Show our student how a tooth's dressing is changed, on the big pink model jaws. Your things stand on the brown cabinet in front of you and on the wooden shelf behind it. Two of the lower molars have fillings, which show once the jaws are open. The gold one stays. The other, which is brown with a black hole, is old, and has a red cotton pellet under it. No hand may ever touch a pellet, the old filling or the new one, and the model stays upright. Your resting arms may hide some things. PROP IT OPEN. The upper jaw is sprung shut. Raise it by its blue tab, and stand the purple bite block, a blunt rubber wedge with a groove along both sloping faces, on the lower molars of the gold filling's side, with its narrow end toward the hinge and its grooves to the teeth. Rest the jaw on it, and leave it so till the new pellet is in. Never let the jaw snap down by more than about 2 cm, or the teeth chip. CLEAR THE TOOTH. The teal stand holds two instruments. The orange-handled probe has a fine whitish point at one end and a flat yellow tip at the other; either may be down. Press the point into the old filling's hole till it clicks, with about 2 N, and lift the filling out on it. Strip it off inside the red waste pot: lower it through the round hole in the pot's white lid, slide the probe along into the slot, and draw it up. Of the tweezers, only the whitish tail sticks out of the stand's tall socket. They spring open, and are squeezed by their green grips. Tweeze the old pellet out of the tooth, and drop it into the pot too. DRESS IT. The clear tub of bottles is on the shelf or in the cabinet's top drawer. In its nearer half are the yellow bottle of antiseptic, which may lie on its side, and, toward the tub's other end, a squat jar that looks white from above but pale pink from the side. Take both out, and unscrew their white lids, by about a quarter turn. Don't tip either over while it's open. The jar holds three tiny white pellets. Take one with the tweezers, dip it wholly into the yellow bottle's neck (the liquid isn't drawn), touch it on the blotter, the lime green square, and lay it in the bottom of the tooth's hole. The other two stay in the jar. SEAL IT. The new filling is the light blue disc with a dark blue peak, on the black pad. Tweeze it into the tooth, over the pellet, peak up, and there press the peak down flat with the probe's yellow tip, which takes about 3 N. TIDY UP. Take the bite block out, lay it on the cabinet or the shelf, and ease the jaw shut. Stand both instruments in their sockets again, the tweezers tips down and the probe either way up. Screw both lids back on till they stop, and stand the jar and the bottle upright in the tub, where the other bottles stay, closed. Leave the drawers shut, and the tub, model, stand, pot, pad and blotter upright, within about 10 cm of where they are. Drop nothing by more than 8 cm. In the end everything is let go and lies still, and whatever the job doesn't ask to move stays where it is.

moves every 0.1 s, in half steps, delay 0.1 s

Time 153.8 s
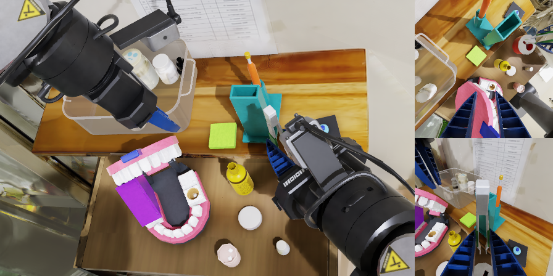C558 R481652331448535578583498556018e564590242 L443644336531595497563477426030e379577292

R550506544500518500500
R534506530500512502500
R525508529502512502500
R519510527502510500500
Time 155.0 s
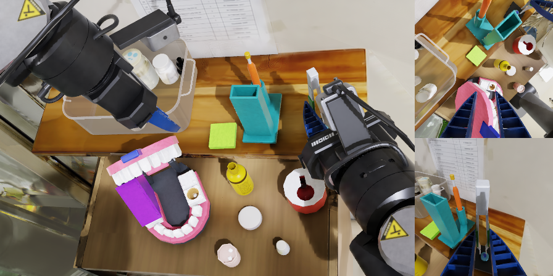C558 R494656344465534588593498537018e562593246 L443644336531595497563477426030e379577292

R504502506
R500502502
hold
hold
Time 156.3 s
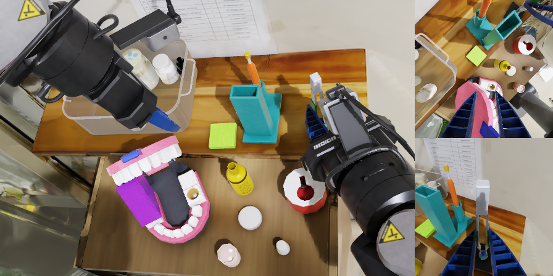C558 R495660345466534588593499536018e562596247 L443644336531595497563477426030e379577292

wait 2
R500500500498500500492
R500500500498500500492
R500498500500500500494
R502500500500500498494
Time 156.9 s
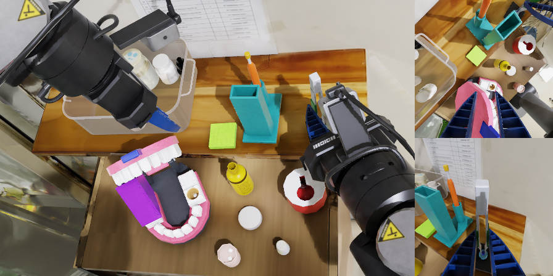C558 R494660345466534588593499536017e562596247 L443644336531595497563477426030e379577292

R502502500500500500494
R500490500500500500504
R500480500
R498470500
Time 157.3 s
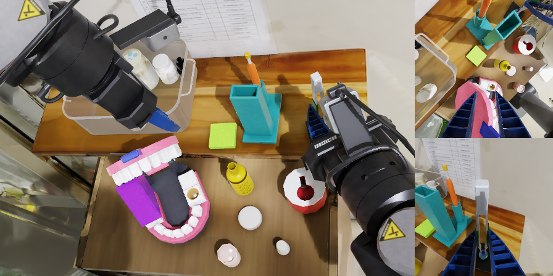C558 R495659345467534588593499536017e562596247 L443644336531595497563477426030e379577292

R498472500
R498484500
R498494500
hold
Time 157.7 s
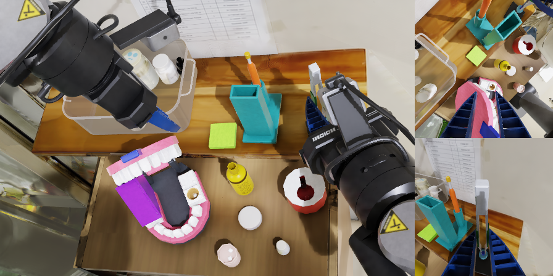C558 R495655345466534588593499536017e562593246 L443644336531595497563477426030e379577292

hold
R475492481500490500500
R450484464500480500500
R440480459500478500500
R442476465500480500500
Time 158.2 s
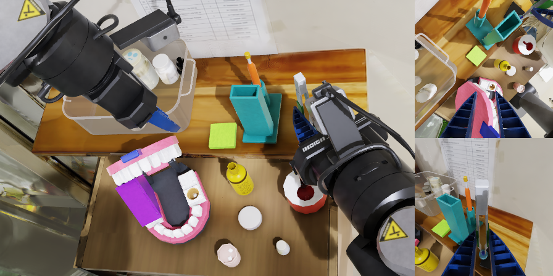C558 R489653341459534584590499544017e562591245 L443644336531595497563477426030e379577292

R438472467500482500500
R440468471502484500500
R436468471502486500500
R435470473500486500500
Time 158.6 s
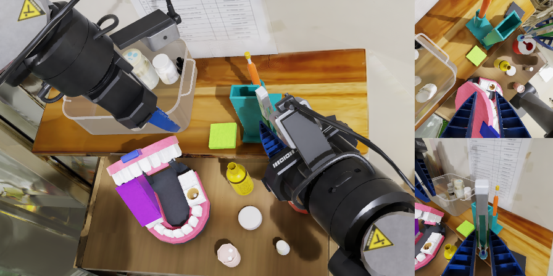C558 R477648334449534579584499554017e561588246 L443644336531595497563477426030e379577292

R433468473500484500500
R431478475500486500500
R429488474502486500500
R429494474500486500500
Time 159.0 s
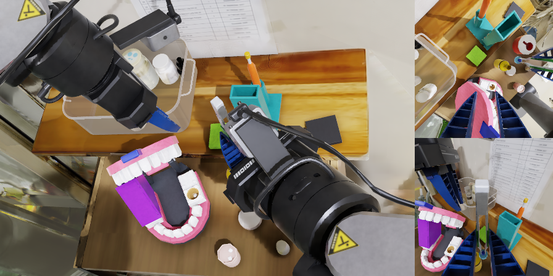C558 R464643329442534574578499562017e558586251 L443644336531595497563477426030e379577292

R435514479500490502500
R437530483502492500500
R445540485498494500500
R466524492
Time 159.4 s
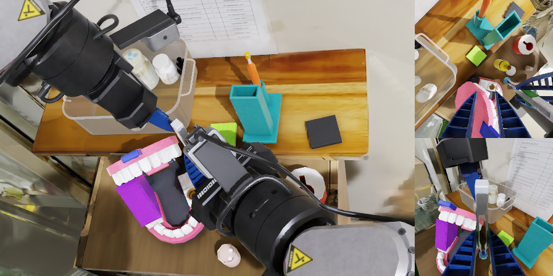C558 R450646325437534570574499567017e553589259 L443644336531595497563477426030e379577292

R476524495498498500500
R478526497
R478528495500498500500
R484524497
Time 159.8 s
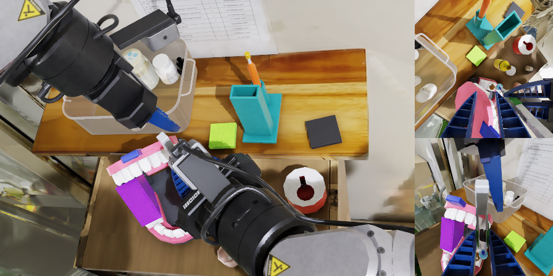C558 R445651324436534569573499569017e549594263 L443644336531595497563477426030e379577292

R488520497
R490516498500498500500
R490514498
R492514498
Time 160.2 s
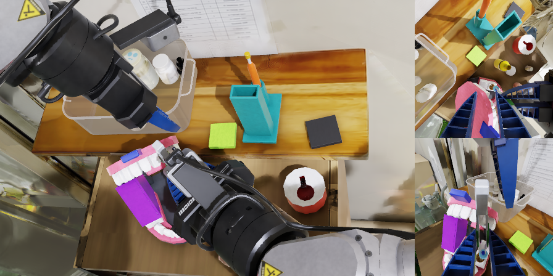C558 R442654324435533568572499570017e547597265 L443644336531595497563477426030e379577292

R490514498
R490514498
R494510498
R498504500
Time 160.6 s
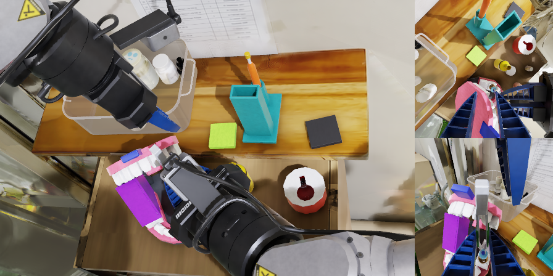C558 R440656323435533568572499570017e546599267 L443644336531595497563477426030e379577292

hold
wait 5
R500506500
R500510500
R502514498
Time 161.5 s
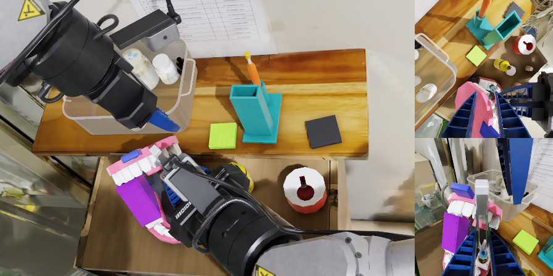C558 R440657324435533568572499570017e545600267 L443644336531595497563477426030e379577292

R502514498
R500510498
hold
hold
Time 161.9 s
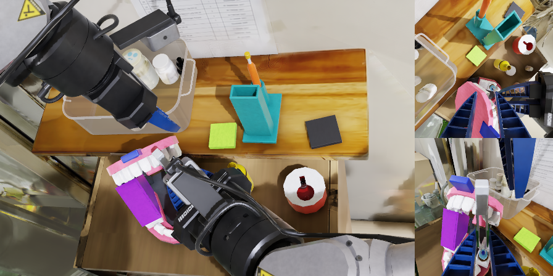C558 R440659323435534568572499570016e545602267 L443644336531595497563477426030e379577292

hold
hold
R502500502
R502498500
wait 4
R500502500
R500506500
R500510500
R500512500
R500512500
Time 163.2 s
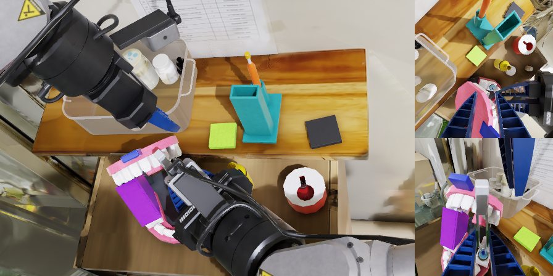C558 R441660323435533568572499570017e545603267 L443644336531595497563477426030e379577292

R500512500
R500508500
hold
hold
